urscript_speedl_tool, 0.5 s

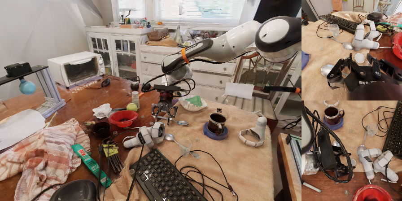R 52 485 578, -20 57 -79, -97 2 26, 58. Camera 512, -1 52 86, 100 1 0

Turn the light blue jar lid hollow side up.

speedl(in_tool([-0.007, 0.000, 0.008, 0.00, -0.01, -0.01]), a=5)
rq_move(94)
